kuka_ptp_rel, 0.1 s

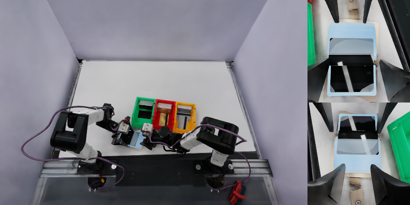R joints 65 101 26 51 -8 -3, 143 71 40, 24 89 -39, 96 -26 -1, 44. L joints -10 90 36 -46 58 101, 159 153 38, -24 -81 -53, -96 27 2, 90. Camera -169 17 957, 52 -1 -86, 0 -100 1

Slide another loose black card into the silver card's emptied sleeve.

R: PTP_REL {A1 0.14, A2 -0.10, A3 -0.11, A4 0.41, A5 0.19, A6 0.05}
R: GRIP(44.0)
L: PTP_REL {A1 0.01, A2 0.07, A3 0.12, A4 -0.01, A5 0.00, A6 0.04}
L: GRIP(89.2)
